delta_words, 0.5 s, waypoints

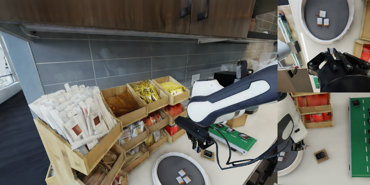R 266 446 431, 1 100 -1, -45 1 89, 21. Camera 528, -1 32 95, 100 4 0

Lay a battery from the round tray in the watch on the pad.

R right 79 down 41 away 21 ccw 31 tipleft 1 close 21
